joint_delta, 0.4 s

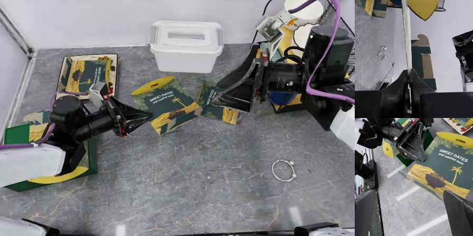R joints 9 78 60 -3 -68 9, 300 -97 294, 20 97 -13, 85 -24 -48, 84. L joints -16 90 27 50 40 -85, 313 77 163, 54 -82 -17, 15 -11 98, 2. Camera -2 -8 707, 49 1 -87, 0 -100 -1

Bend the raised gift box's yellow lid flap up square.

R449476475401515636501 L402507495486178440498
